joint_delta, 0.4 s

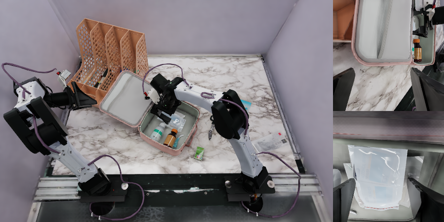R joints 45 132 107 -52 -4 -19, 329 27 31, 9 21 -97, 90 -44 -1, 71. L joints 36 110 84 -74 66 43, 326 367 165, 46 -78 -42, -28 -58 77, 79. Camera -114 44 854, 49 -1 -87, -1 -100 0

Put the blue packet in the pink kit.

R496492652294489462499 L500500500500500500499
